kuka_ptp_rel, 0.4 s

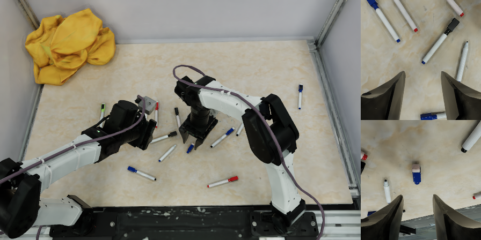R joints 39 119 90 -63 -4 73, 261 -33 54, -8 4 -100, -56 -83 1, 39. L joints -34 75 38 -9 -1 -1, 277 125 89, 59 -37 -72, -53 -85 1, 46. Camera -162 -22 975, 48 3 -87, 0 -100 -3

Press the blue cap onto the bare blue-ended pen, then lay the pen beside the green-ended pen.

R: PTP_REL {A1 -0.01, A2 -0.13, A3 0.04, A4 -0.17, A5 0.00, A6 0.00}
R: GRIP(37.6)
L: PTP_REL {A1 -9.37, A2 6.20, A3 -1.30, A4 7.97, A5 -0.40, A6 -0.37}
L: GRIP(52.1)
